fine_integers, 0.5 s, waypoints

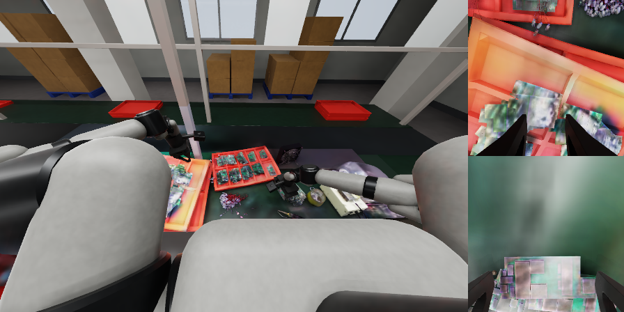R 415 -205 35, 0 0 -100, 95 30 0, 77. L 458 257 250, 5 -19 -98, -96 -27 0, 29. Base. Camera 63 61 669, 70 -1 -72, 0 -100 1
41501,-20537,3525,-18514,-25357,-20,7654,45835,25742,24984,23967,-18213,2342,2918,0,0,0

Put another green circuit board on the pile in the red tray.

41178,-20443,1447,-18329,-25526,80,7748,45840,25731,25005,23986,-18218,2359,2964,-26,0,-3
